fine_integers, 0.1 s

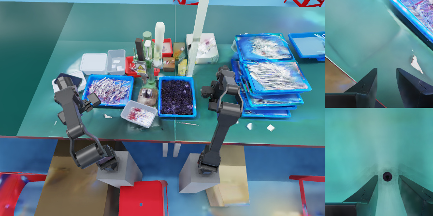R 369 -294 20, 1 7 -100, 99 -17 0, 22. L 216 374 139, 20 17 -97, 66 -75 0, 21. Camera -176 -29 941, 47 2 -88, 4 -100 0
36927,-29372,2034,-23721,-19931,-843,2236,21643,37367,13880,-28308,-10718,-3757,2111

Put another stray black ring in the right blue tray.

36912,-29266,1116,-23825,-19911,-804,2288,21656,37387,13892,-28308,-10718,-3760,2114
